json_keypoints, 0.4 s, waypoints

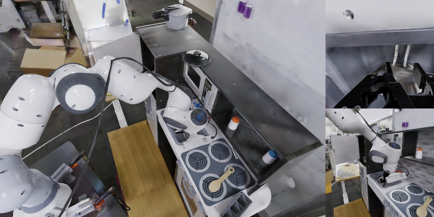R 677 -158 -23, 28 33 -90, -85 51 -7, 39. Camera 189 -473 816, 46 47 -75, 71 -70 0
{"arm": {"points": [644.2, -198.2, 85.6, 702.6, -173.6, -20.4, 652.4, -143.3, -24.8]}}

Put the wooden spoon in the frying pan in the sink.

{"arm": {"points": [581.4, -183.8, 158.7, 655.3, -182.6, 59.8, 613.9, -144.3, 46.3]}}
